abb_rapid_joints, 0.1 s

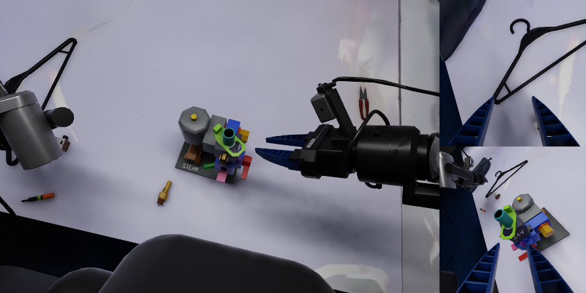R joints -70 -90 62 -116 33 -41 59, 349 -60 250, 11 85 -51, 78 -39 -49, 39. L joints -25 94 -33 -126 45 97 -10, 320 528 125, 21 68 -71, 84 -50 -23, 57. Camera 127 -17 776, 36 8 -93, 22 -98 0
T_ROB_R: MoveAbsJ [-70.5,-90.1,61.8,-116.5,33.2,-41.2,59.1], vmax, fine, tool0;
T_ROB_R: g_MoveTo 39.3;
T_ROB_L: MoveAbsJ [-25.2,94.4,-32.7,-125.5,44.7,96.5,-9.5], vmax, fine, tool0;
T_ROB_L: g_MoveTo 57.4;

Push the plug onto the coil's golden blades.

T_ROB_R: MoveAbsJ [-54.2,-89.2,58.0,-111.2,18.7,-42.6,37.7], vmax, fine, tool0;
T_ROB_R: g_MoveTo 39.9;
T_ROB_L: MoveAbsJ [-29.2,92.6,-29.5,-116.6,54.5,95.7,-3.4], vmax, fine, tool0;
T_ROB_L: g_MoveTo 58.5;
